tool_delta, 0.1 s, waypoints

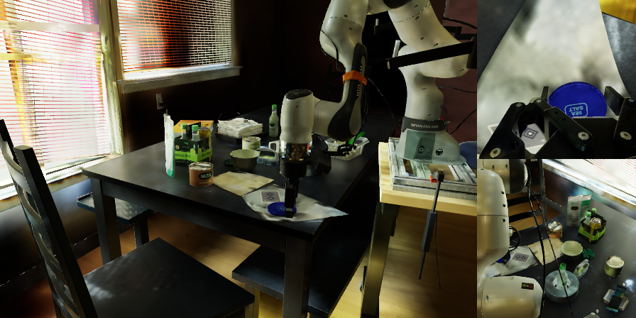R 156 473 924, 0 100 0, -25 0 -97, 78. Camera 478, 0 32 95, 100 0 0

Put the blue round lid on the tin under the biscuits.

R502499501500500500480
